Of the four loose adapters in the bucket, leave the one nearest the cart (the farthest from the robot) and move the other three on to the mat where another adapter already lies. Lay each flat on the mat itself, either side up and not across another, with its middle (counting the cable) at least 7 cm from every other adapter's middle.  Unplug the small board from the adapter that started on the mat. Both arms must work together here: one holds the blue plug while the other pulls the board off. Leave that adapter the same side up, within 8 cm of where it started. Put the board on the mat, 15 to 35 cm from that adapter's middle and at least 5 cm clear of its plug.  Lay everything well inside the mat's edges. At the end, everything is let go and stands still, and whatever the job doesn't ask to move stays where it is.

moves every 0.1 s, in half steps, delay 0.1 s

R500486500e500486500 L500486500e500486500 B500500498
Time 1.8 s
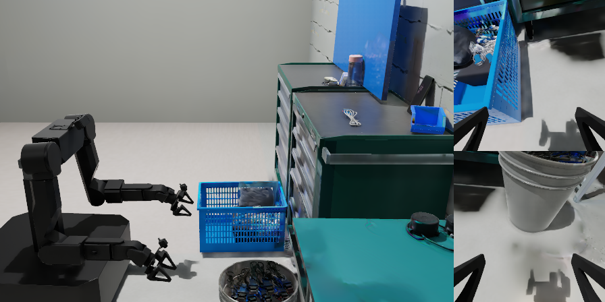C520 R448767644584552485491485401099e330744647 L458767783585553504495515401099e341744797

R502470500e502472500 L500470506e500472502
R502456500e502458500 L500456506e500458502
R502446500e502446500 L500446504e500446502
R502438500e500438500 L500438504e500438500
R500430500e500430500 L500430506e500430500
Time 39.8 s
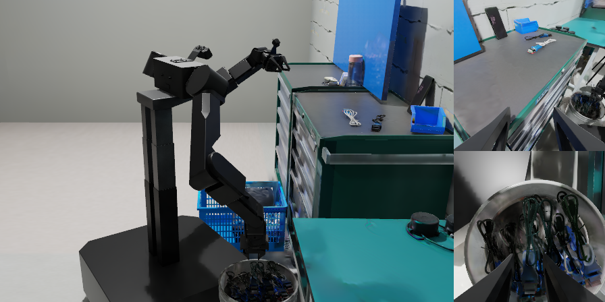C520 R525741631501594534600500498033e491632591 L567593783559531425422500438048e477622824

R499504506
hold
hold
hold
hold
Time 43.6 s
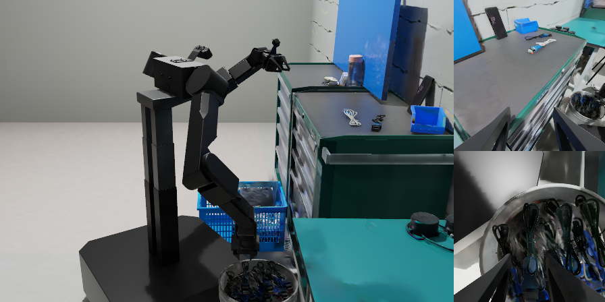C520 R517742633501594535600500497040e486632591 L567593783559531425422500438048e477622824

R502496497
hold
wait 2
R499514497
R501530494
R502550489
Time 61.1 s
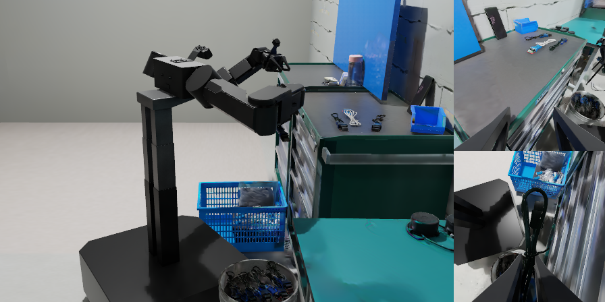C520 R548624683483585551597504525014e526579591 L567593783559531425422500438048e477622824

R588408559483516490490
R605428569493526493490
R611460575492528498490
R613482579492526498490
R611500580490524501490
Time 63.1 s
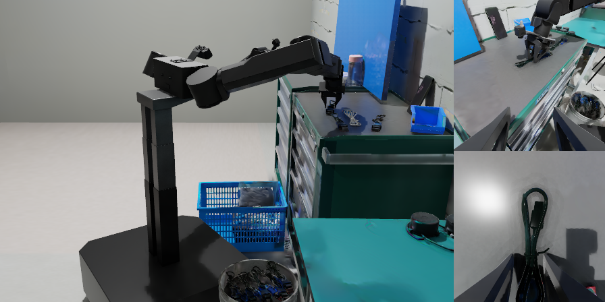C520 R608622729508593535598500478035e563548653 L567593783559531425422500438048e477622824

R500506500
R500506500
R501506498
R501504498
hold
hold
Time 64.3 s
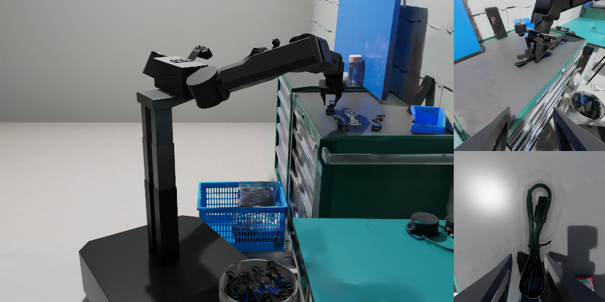C520 R607617727504595531598502481037e563547653 L567593783559531425422500438048e477622824

R566422409508484495509
R576458392505488496511
R574476403506490494507
R547512440504496498500
R532530468504506498500
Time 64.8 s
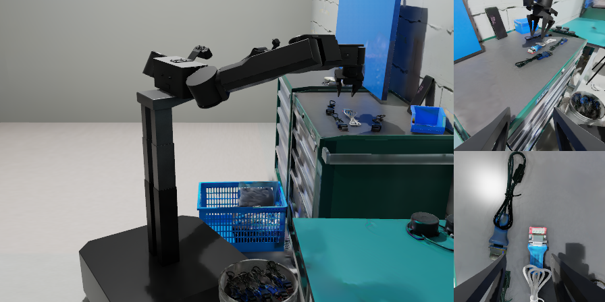C520 R619606708500594533600500498050e561547648 L567593783559531425422500438048e477622824

R508516491
hold
R498488503
R498488503
R498488503
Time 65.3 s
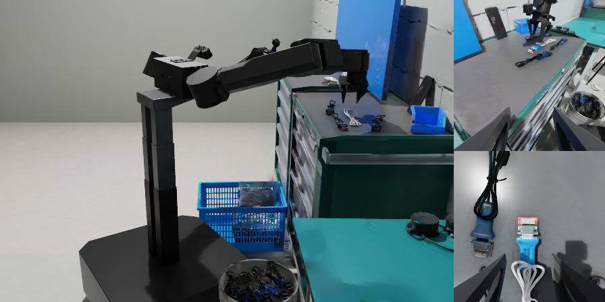C520 R621610705501594533600500496051e563550647 L567593783559531425422500438048e477622824

R500490500
R498494499
R499496502
R497498501
hold
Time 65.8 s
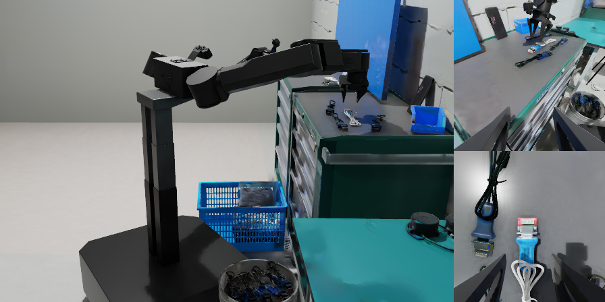C520 R621610705501594534600500496051e563550647 L567593783559531425422500438048e477622824

hold
hold
hold
R500514504500502500500
R498532511500506500500
R494542510
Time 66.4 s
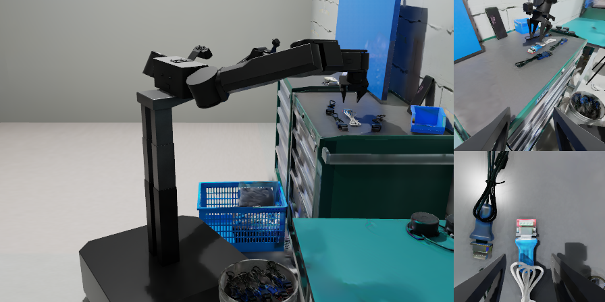C520 R622611706503594535600499494051e563550646 L567593783559531425422500438048e477622824

R490552505
R493550500
R496544500
R497536498
R497536498
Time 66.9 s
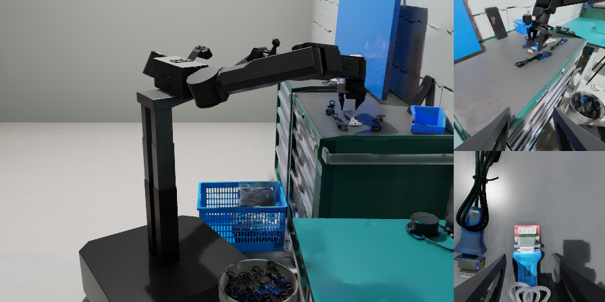C520 R621619707503594535600499493051e564553647 L567593783559531425422500438048e477622824

R497524498
R497514498
R497508498499500502460
R499506497499502502460
R499506497499500502472
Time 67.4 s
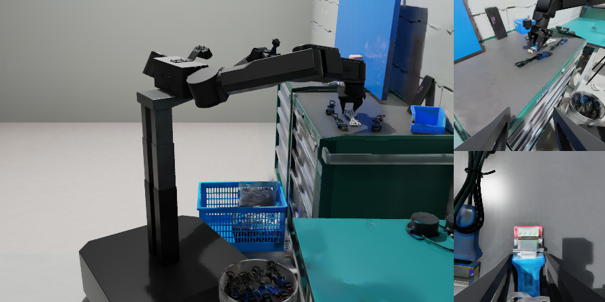C520 R621622707503594535600499493035e564554647 L567593783559531425422500438048e477622824

R498506499499500502478
R499506497499502502478
R499506497499500502478
R499506497
R501504498
R499504497
R498506499
R500504500
hold
R498504499
R498504499
R498482499 L510500487502504501500
R500460500 L521504473502506501500
R491432515501494498490 L542506448502510501500
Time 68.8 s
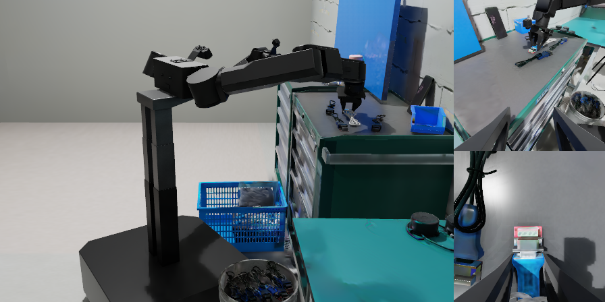C520 R620622707500594534600502494032e564553647 L568594783559531425421500438048e479621822

R484408533503488495490 L554508420502516501500e563470466
R468410560508472495490 L565510404501520503500e577460456
R453436576508460495490 L570516407504520505500
R446460584509458496490 L566518412501518506500
R442462589511456497490 L559520419501514506500
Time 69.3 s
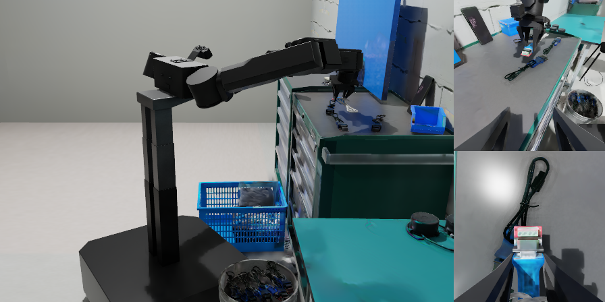C520 R611611716492593536599503514032e563549652 L580596766548533419414501450048e491615815

R442470586508458498490 L547522432501506506500
R447476582506462499490 L542522436
R462476561507472497490 L529518442
R478476547505480496490 L522514450
R490480524504490498490 L512508470
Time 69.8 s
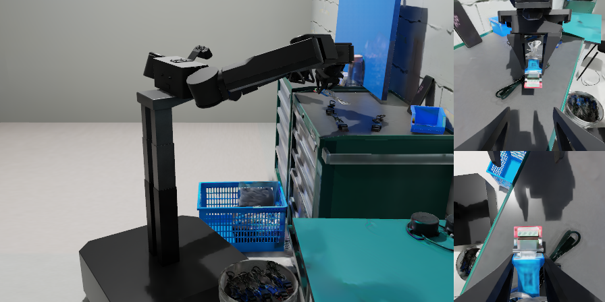C520 R598607733480591537590502545032e564548662 L589601752544534417412500453048e501612805

R500484514 L506504483
R502484508 L502500489
R502484508 L502500489
R502484508 L500500488
R502484508 L500500488
R502486508 L500498488
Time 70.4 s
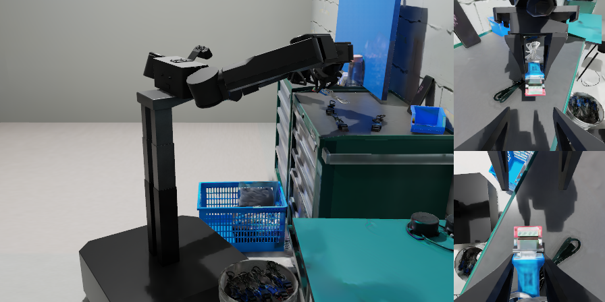C520 R597607734479591537588501547032e565548663 L590602750544534417412500453048e502612804

R501488506 L501498491
R501492503 L500498496
R500494500
R500494500
R500494500
R500494500
R500496500
R500496500
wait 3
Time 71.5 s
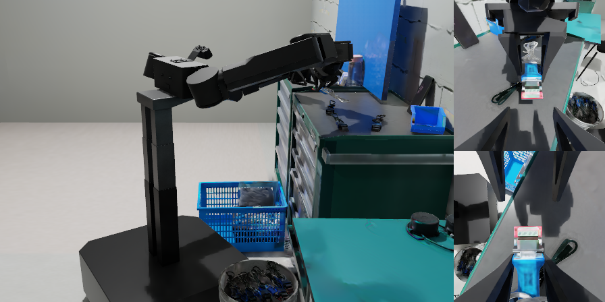C520 R598606735480591537588501547032e564548664 L590602749543534417411500454048e503612803

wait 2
L507504488
L514508473
L518512459
L519514458
L518514467
L517514473e510482492
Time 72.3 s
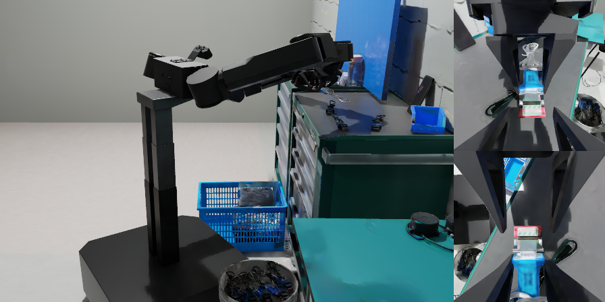C520 R598606735480591537588501547032e564548664 L594604741544534417411500454048e505612799

L508508486e504484500
L503506499
L500498507497498501462
L500498507497498501462
L500498507498500499475
